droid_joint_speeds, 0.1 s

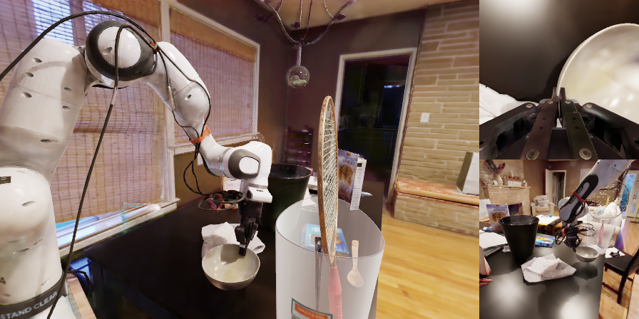R joints -5 22 -9 -121 -6 128 67, 487 -143 96, -28 -5 -96, -92 -26 28, 4. Camera -6 -596 531, 71 68 -20, 70 -72 2

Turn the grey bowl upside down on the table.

[-0.36, -0.34, 0.12, -0.40, 0.70, 0.39, -0.86, 1.00]
